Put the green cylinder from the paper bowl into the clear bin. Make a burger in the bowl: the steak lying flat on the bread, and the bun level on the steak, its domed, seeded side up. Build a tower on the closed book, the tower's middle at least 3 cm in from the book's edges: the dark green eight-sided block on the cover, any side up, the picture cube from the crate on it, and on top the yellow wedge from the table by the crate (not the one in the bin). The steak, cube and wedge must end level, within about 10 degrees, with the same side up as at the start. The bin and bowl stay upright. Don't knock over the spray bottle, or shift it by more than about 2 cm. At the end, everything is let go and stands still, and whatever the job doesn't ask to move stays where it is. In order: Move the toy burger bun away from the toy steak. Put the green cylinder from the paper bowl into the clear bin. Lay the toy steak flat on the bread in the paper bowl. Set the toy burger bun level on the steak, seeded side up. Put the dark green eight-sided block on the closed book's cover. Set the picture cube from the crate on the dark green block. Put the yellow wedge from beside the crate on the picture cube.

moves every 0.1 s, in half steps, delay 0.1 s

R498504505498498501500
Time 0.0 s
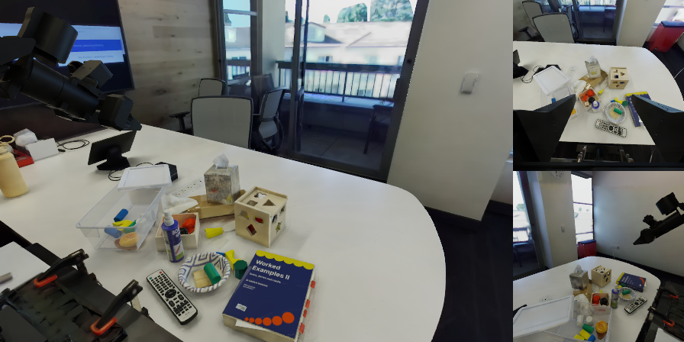C526 R429542395537562569588501452086

R493512521496494504500
R485528543491488509500
R477542562488484512500
R466560579483478515500
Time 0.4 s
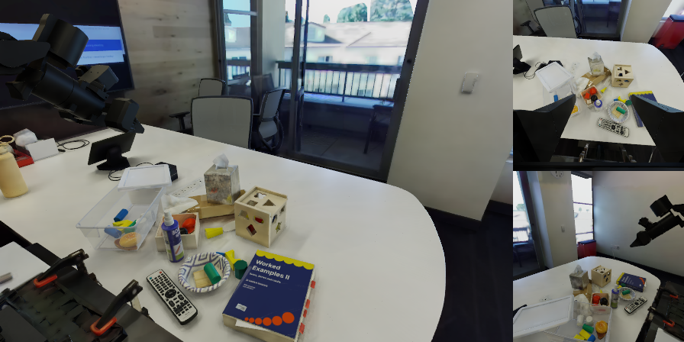C526 R428546401531566568590503456086

R453576590480474519500
R440592596477470520500
R427608596473468522500
R415624593471468523500
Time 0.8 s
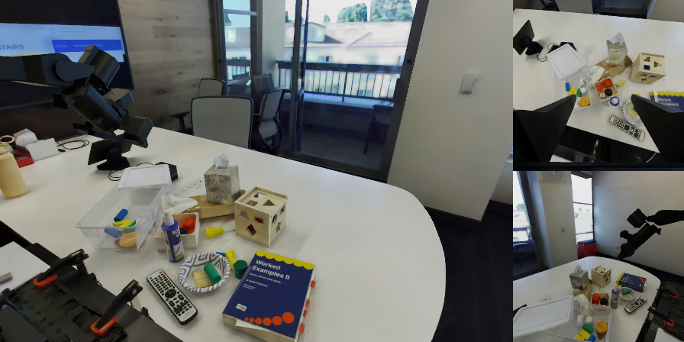C526 R417563419509579561596510472086

R403634584471468523500
R394642570469468522500
R392646553469470522500
R391644536469472520500
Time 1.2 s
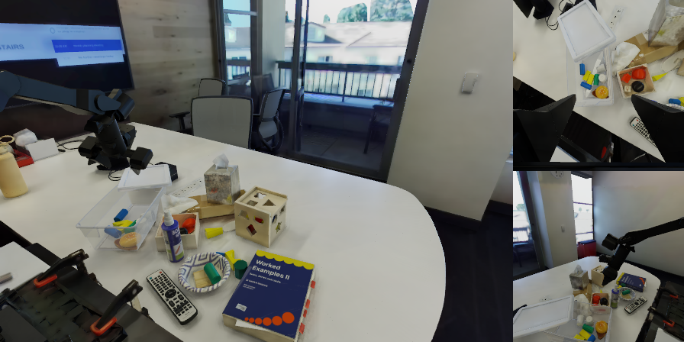C526 R400588433487589544597520488086

R393640519471474519500
R402630506474478515500
R414612498477482511500
R431592492480486510500
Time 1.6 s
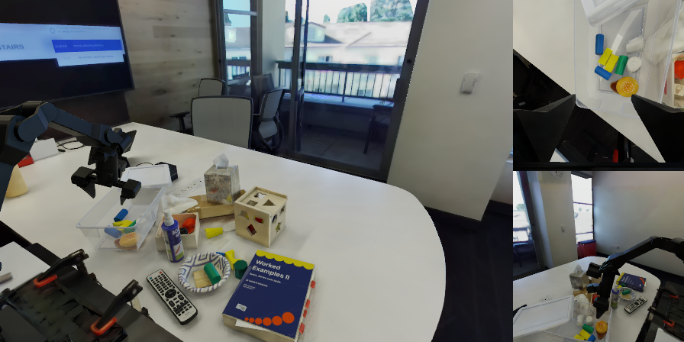C526 R377620437468593518595532501086

R448568490486488507500
R472540494491494504500
R488514499
hold
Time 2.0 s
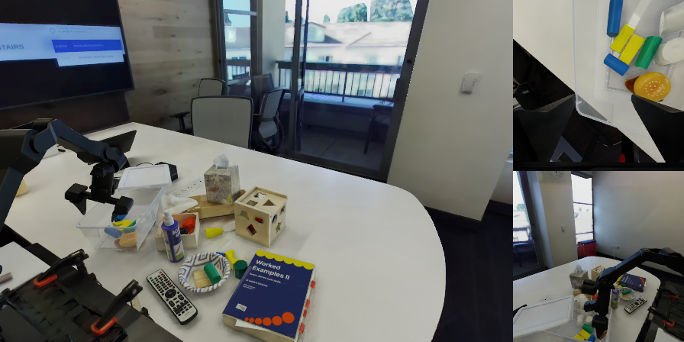C526 R368632435463593507593536504086

hold
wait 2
R501512502502500499480
R504522503502500499480
R501532502502502499493
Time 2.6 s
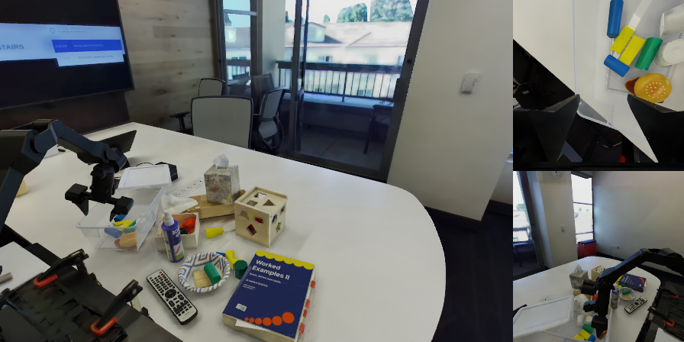C526 R368633435463593508593536504065

R503532501500502500509
R503532501
R503524501
R501522502
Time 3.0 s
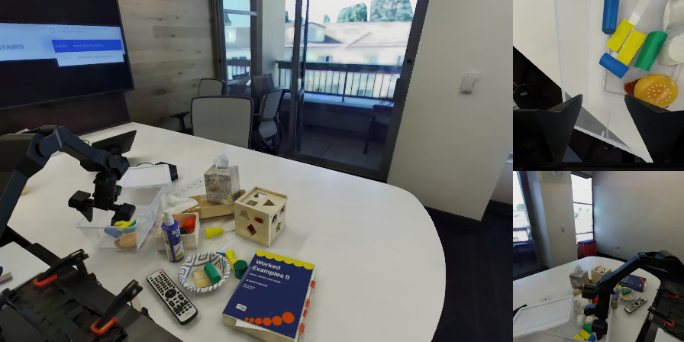C526 R368640435464593508593536503065

R501526502
R501530502
R500518500
R500518500
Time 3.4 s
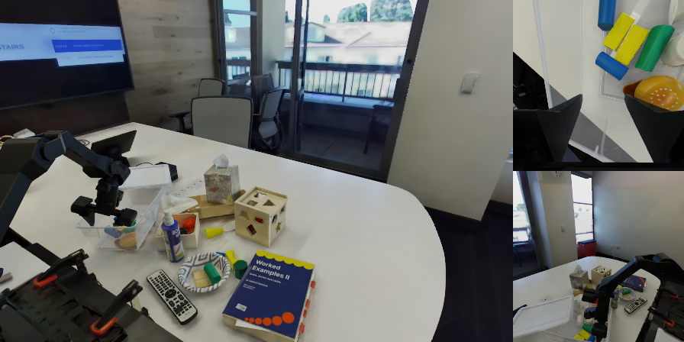C526 R368645435464593508593536503065

R500524500
R500528500
R499526498
R500522500
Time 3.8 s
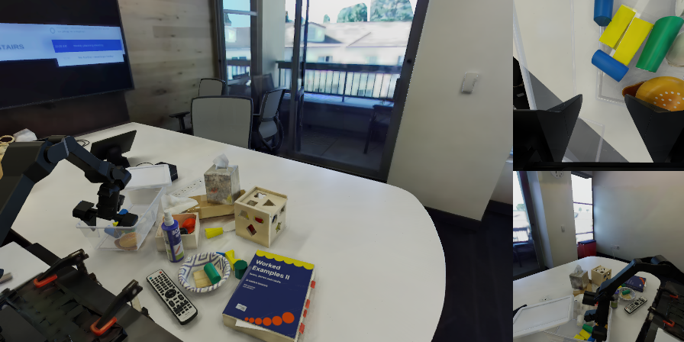C526 R368649435464593508593536503065

R499512494
R499504485
R500500482
R499500485
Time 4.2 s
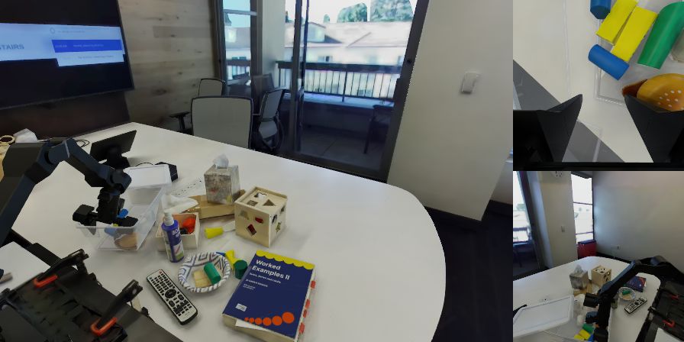C526 R368651434464593508593536503065

R500500487
R500500487
R499502485
R499502489
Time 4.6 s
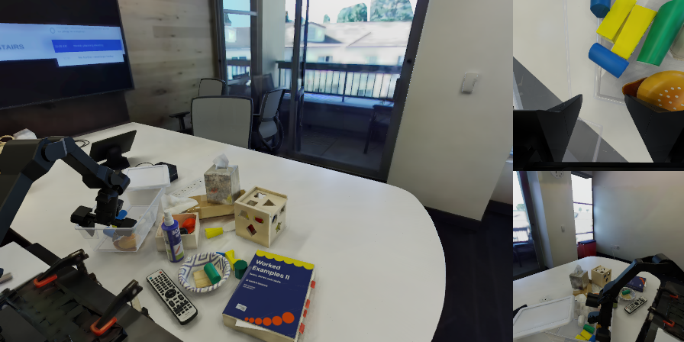C526 R368651432464593509593536503065

R498502487
R498502487
R498502487
R499502489
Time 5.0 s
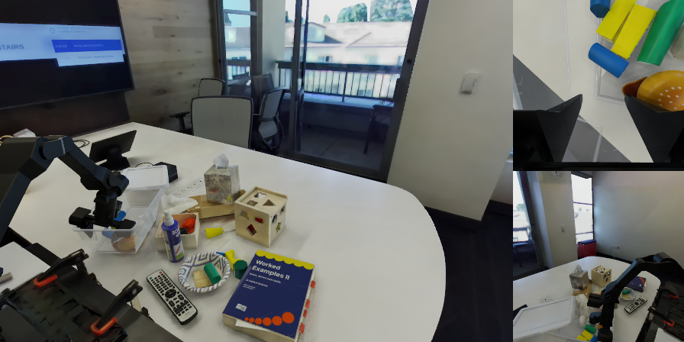C526 R368651430463593509593536503065

R499502494
R500502496
hold
hold
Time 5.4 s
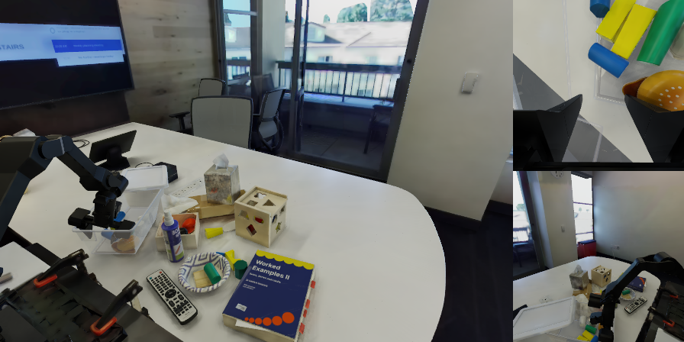C526 R368651429463593509593536503065

R499500503
R501500506
R501500511
R501500511
R501500511
R501500506
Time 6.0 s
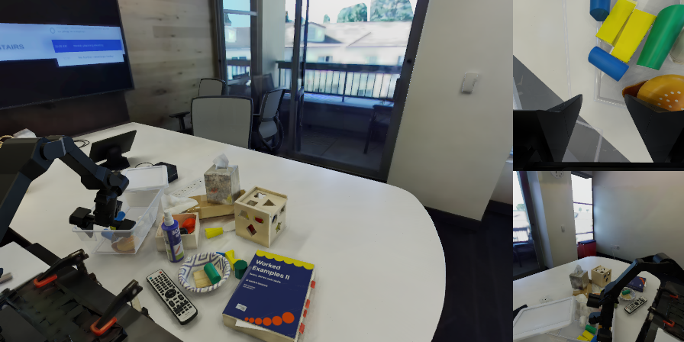C526 R368651430463593509593536503065

R500500504
hold
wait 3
R501502497
R501504493500498500500
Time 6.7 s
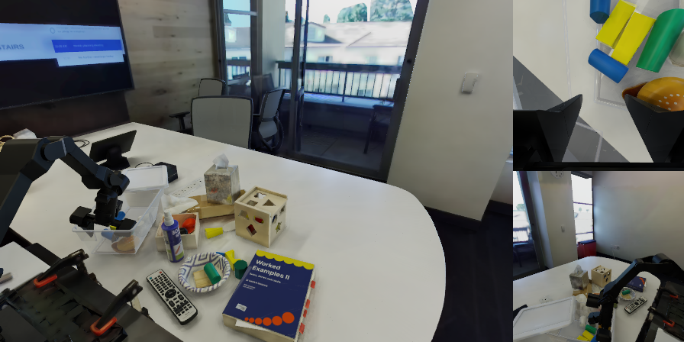C526 R368651431463593509593536503065

R500504491498496501500
R502502495
R500504500
R500508500
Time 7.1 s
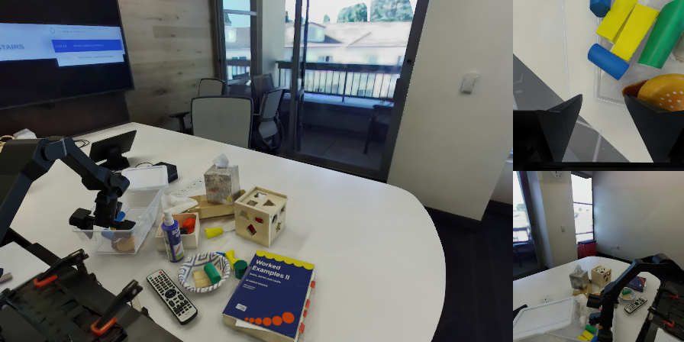C526 R368652429463593507593537505065

R499508503
R500508500
R500510500
R500508500
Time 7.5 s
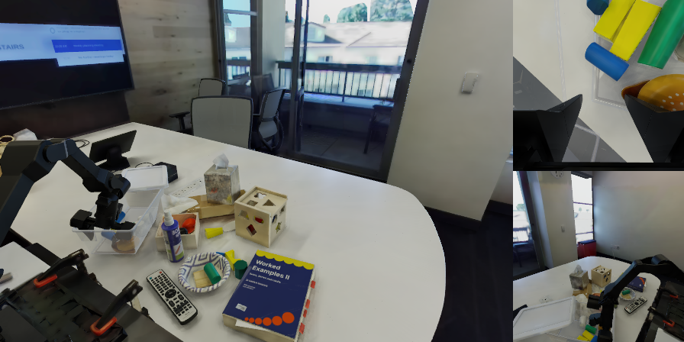C526 R368654429463593507593537504065

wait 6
R500504500
R500506500
R499504498
R499504498
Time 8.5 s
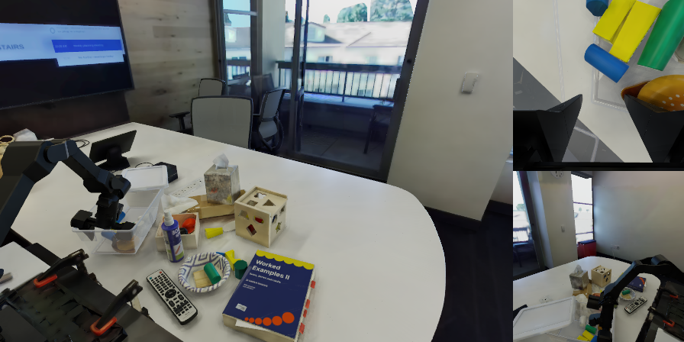C526 R368654430463592508593537504065

R499504498
R500504496
R500504496
R500504496
R501504497
R501504497
R498504496
R500504496
R501504497
R501504497
R499504498
R500504509
R502502521
R500502527
R501502529
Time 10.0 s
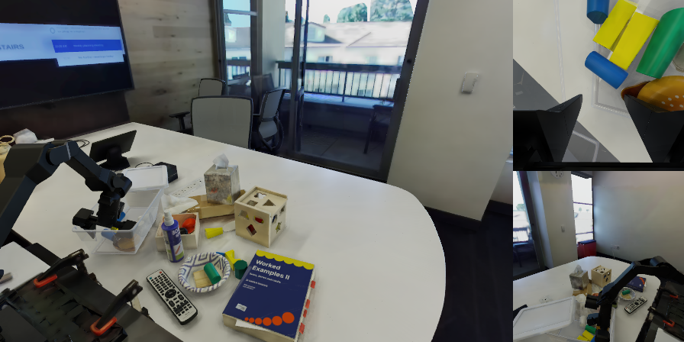C526 R368654433462592508593537505065

R500502527
R502502521
R502502521
R502502526
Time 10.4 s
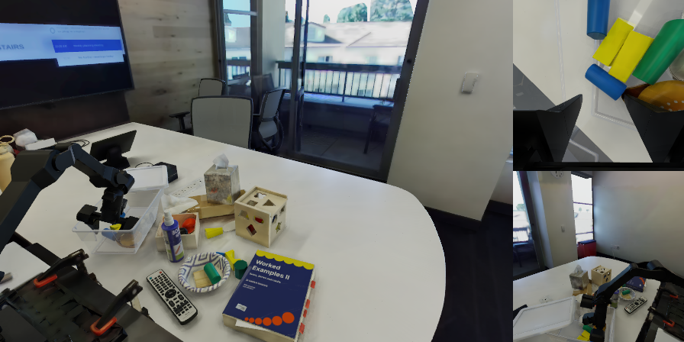C526 R368654438462592508593537504065

R501502529
R501500529
R501500529
R501500524
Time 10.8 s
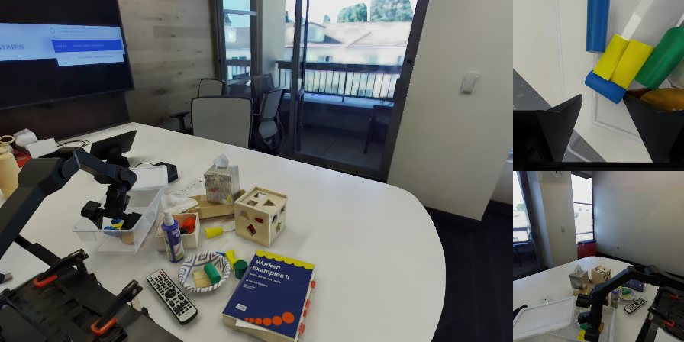C526 R368654444462592508593537504065

R501502511
hold
hold
hold
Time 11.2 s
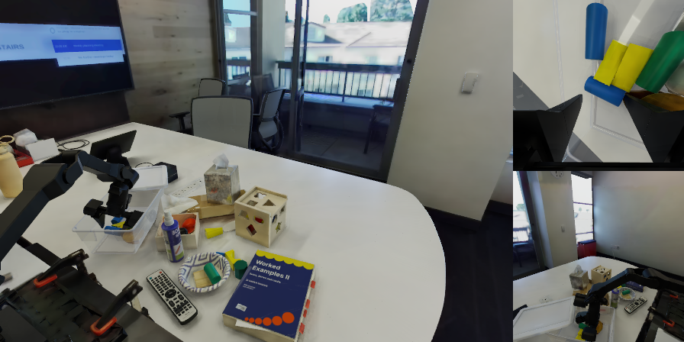C526 R368654447463592508593537504065

R498490496
R501478497
R499478498
R499472503
R499468503
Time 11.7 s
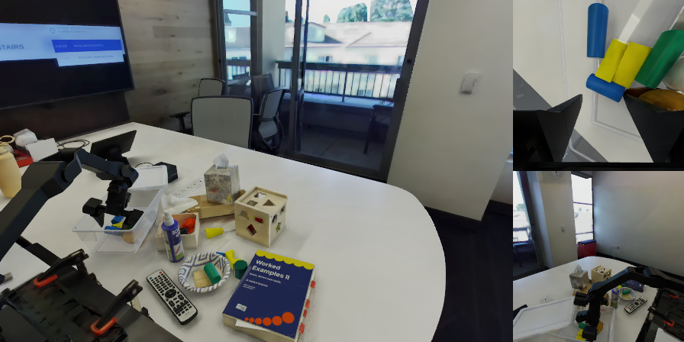C526 R369652446463593507593537504065

R499470503
R500470500500500500475
R500468500500500500475
R499464503503500501487
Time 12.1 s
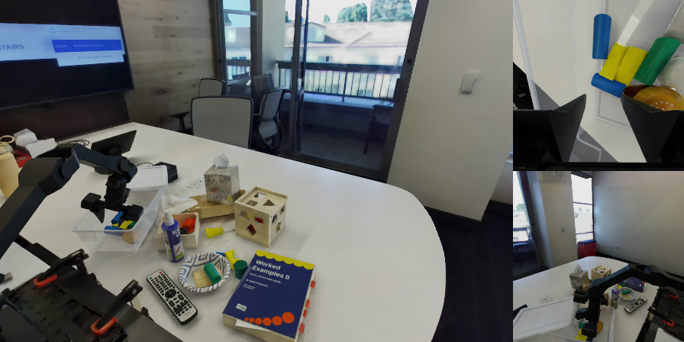C526 R369647446463593506593537504043

R499464503502500499509
R500466500
R498464501
R499468503
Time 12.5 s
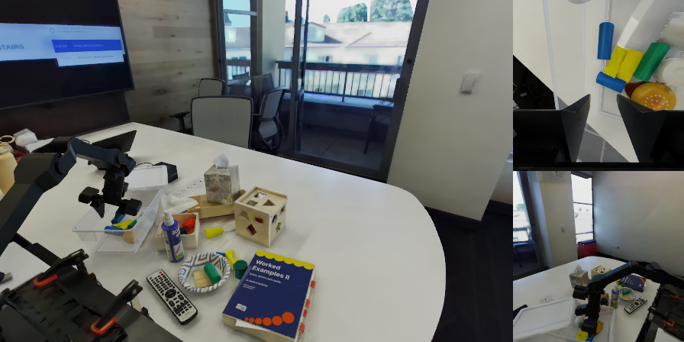C526 R369641446463593506593537504040

R500480504
R499492503
R501494502
R500494500
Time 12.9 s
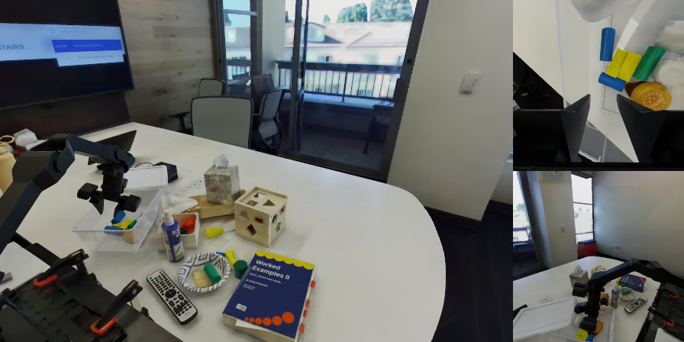C526 R369638446463593507593536504040

R500494500
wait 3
R501500502502498499500
R505504502503492496500
R511508499506482490500
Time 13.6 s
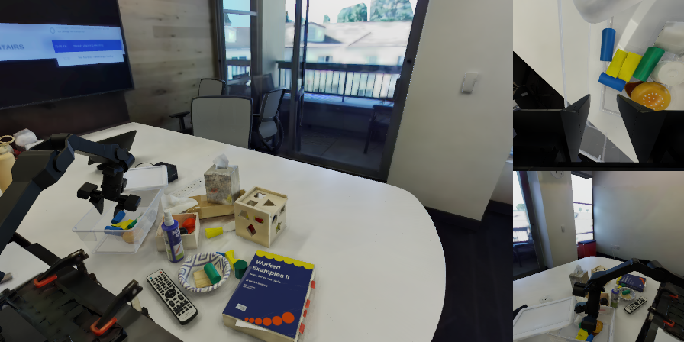C526 R369638446464593507593536506040

R517514498508472485500
R523520497508464480500
R524520499509458478500
R528520497510452475500
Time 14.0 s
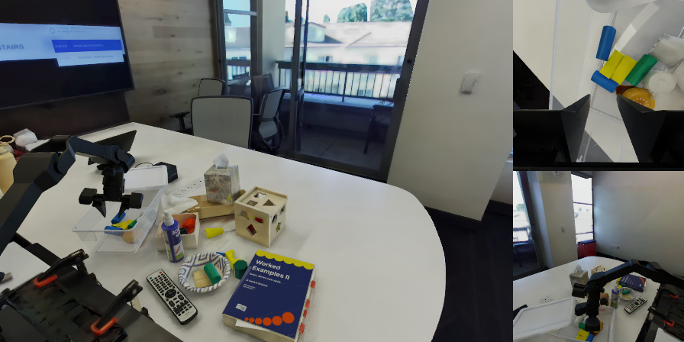C526 R372640446472596506593525527040

R532520497507448474500
R532518497505446473500
R532516497503448474500
R530516497501450475500
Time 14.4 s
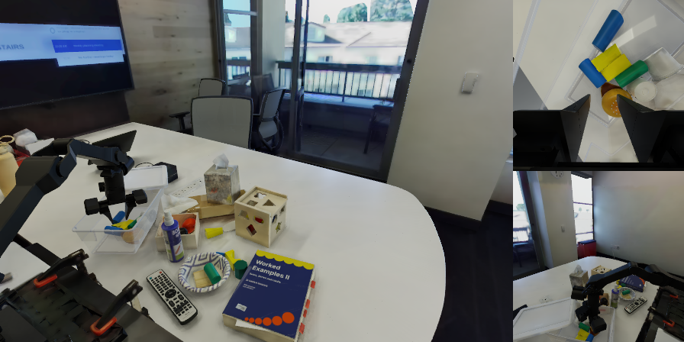C526 R378644445488599503580508559040

R529514499500452478500
R526510498499456480500
R523508497498464483500
R517506498498474487500
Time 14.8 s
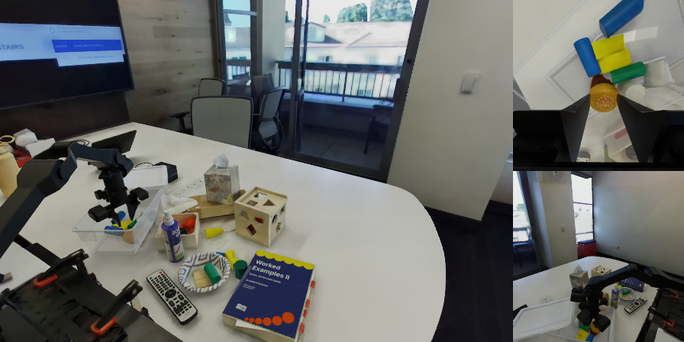C526 R383646445500600502560499580040

R508504498498484492500
R503502501498492496500
hold
hold
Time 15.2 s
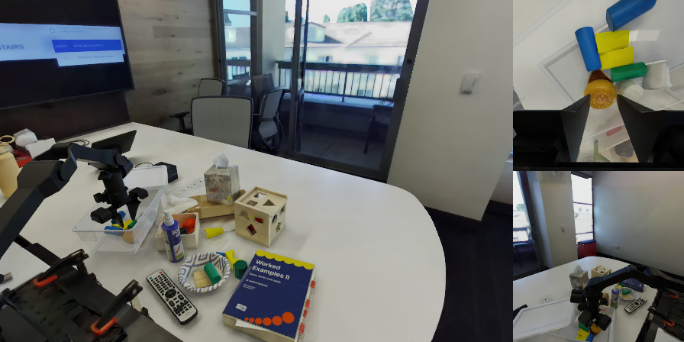C526 R385647445506600501549497587040

hold
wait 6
R501510497
R499520498500502500500
R501522497
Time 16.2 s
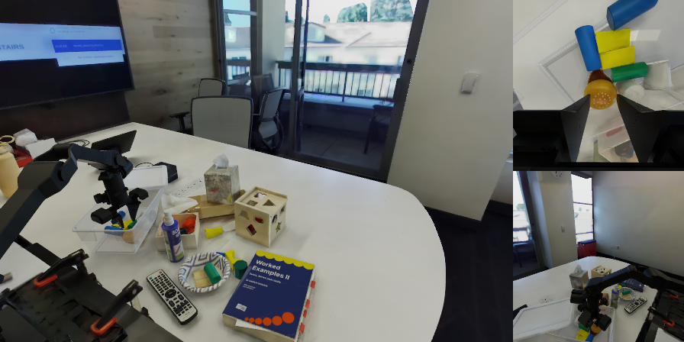C526 R385647445506600501549497587040

R498516501
R501512502
R500506500
hold
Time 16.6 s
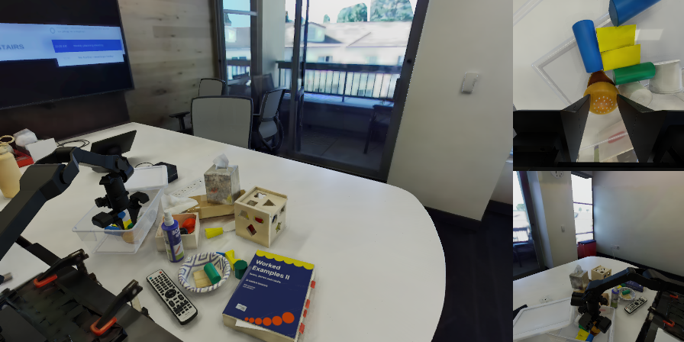C526 R385651444506600500550497587040

R500500500500500500525
R500500500500500500525
R500500500500500500513
hold
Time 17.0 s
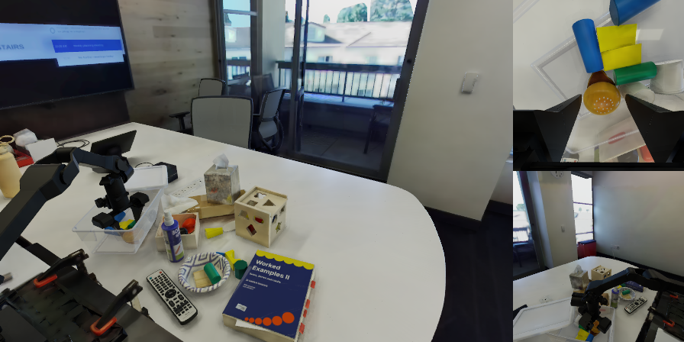C526 R385651444506600500550497587067

hold
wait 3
R500506500
R500514500
R500510500
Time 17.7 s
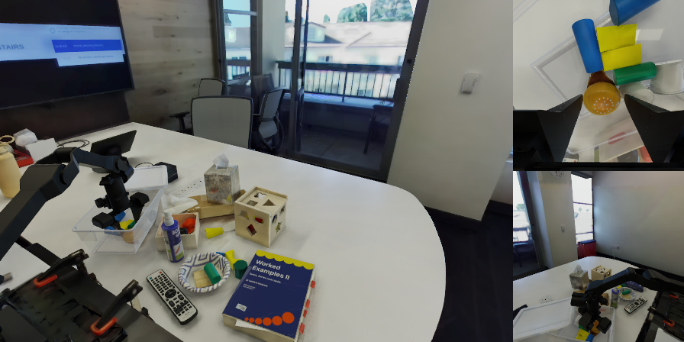C526 R385652444506600500550497587064

R501504506504500498521
R500500513508500498521
R500500513507500501510
R501502506
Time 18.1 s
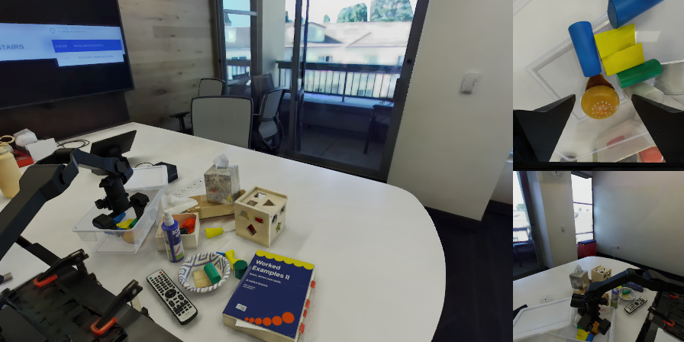C526 R384653446506600503549494587086

hold
R500500496497500499493
R500500491496500500493
R499500489494500501500
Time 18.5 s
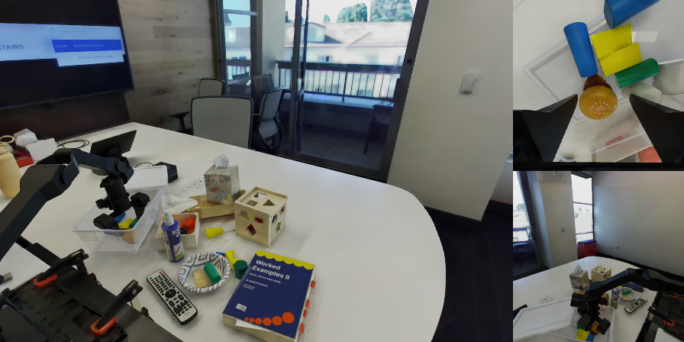C526 R385653446506600503549494587077

R500500491
R498502496
R499508498
R500510500
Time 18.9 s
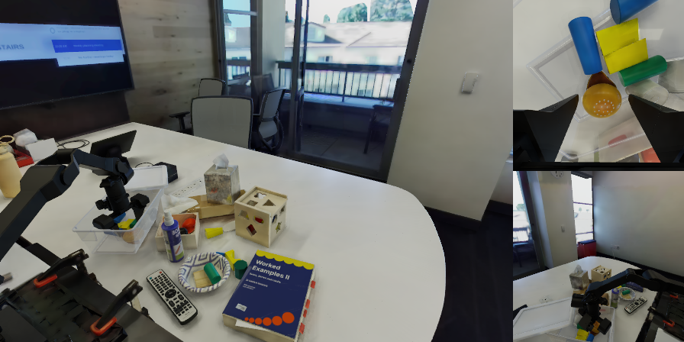C526 R385653444506600501549496587077

R500510500
R500510500
R500508500
R500508500
